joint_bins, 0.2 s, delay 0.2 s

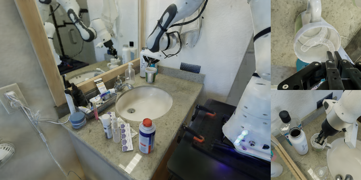R joints -10 28 -10 -118 5 169 39, 649 -247 141, 36 -18 -91, 84 49 24, 8. Camera 93 582 499, 56 -66 -51, -77 -64 -1

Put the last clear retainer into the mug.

127 131 129 128 128 131 128 1
